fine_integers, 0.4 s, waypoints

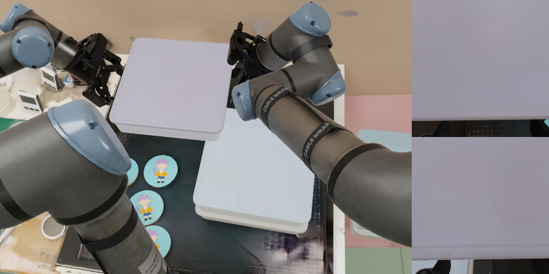R 620 36 173, 6 57 -82, 100 -9 0, 87. L 611 310 177, -5 -60 -80, -100 10 -1, 87. Camera 13 -7 987, 49 10 -86, 6 -99 -8
62031,3633,17343,-19730,-17962,-6195,8721,61101,31047,17678,17473,-19294,5966,8736

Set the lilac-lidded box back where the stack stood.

64257,6773,17360,-19640,-17973,-6216,8760,63218,33519,17699,17406,-19282,5977,8708
